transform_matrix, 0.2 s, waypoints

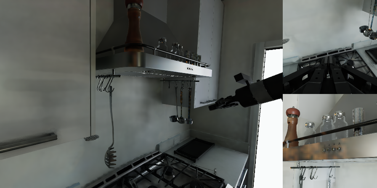R 450 21 601, 88 -13 -45, -20 -97 -12, 1. Camera 259 664 701, 70 -71 -8, -71 -71 2
matrix: 0.420 -0.203 0.885 0.450 -0.199 -0.972 -0.128 0.021 0.885 -0.122 -0.449 0.601; gripper: 0.001

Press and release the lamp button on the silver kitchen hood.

matrix: 0.185 -0.076 0.980 0.481 -0.075 -0.995 -0.063 0.027 0.980 -0.062 -0.190 0.672; gripper: 0.000
